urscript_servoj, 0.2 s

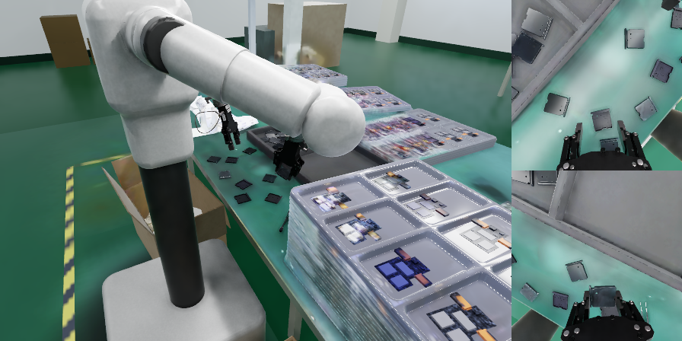R joints 63 52 -87 -108 132 54 -49, 318 -119 58, -5 25 -97, 43 -87 -25, 39. L joints -81 58 116 -132 -109 38 38, 257 118 64, 13 -29 -95, -70 -71 12, 55. Camera -110 -780 545, 38 76 -52, 89 -45 -1
servoj([1.0917, 0.8998, -1.5134, -1.8895, 2.3019, 0.9459, -0.8621]) # right
rq_move(113) # right
servoj([-1.4124, 1.0125, 2.0170, -2.3029, -1.8941, 0.6674, 0.6612]) # left
rq_move(57) # left

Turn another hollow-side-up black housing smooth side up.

servoj([1.1465, 0.7815, -1.6483, -1.8396, 2.3023, 0.9013, -0.9898]) # right
rq_move(150) # right
servoj([-1.3814, 0.7751, 1.9996, -2.1998, -2.2319, 0.6408, 0.9746]) # left
rq_move(56) # left
